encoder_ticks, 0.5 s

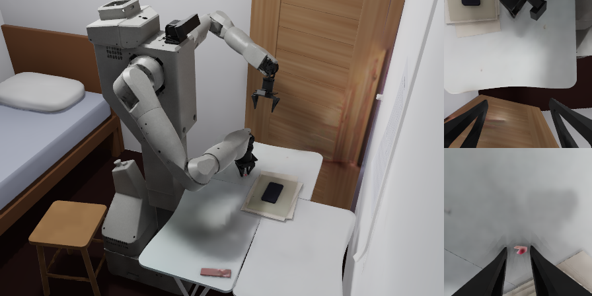R joints -48 -22 89 98 35 -34 79, 383 90 12, -1 0 -100, 70 71 0, 34. L joints 51 91 -69 -120 19 17 65, 389 366 235, -2 -34 -94, -100 6 0, 89. Camera 860 -1506 1301, -29 77 -56, 94 35 0
1497,1796,3064,3162,2449,1666,2952,34,2626,3087,1264,688,2262,2246,2786,89

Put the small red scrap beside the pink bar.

1503,1797,3064,3157,2455,1668,2942,0,2626,3087,1264,688,2262,2246,2786,90
